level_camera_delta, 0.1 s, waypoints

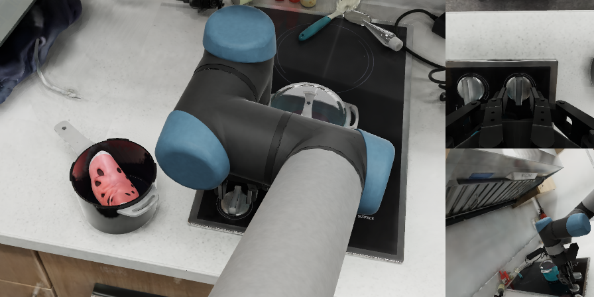R 22 741 510, 1 100 0, -98 1 21, 31. Camera 777, 0 79 62, 100 0 0

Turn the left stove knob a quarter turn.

R499505499499500500501
